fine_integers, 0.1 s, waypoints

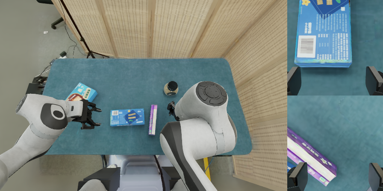R 354 -174 260, 0 1 -100, -83 -56 -1, 60. L 387 220 163, 3 -51 -86, -100 -7 0, 63. Camera 239 -21 859, 37 0 -93, 0 -100 0
35378,-17381,25955,-27701,14616,42,6000,38681,22045,16340,19904,-18647,5444,6348

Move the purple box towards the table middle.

36451,-14272,22155,-29796,9968,34,6003,39902,22080,14240,19652,-18534,5631,6352
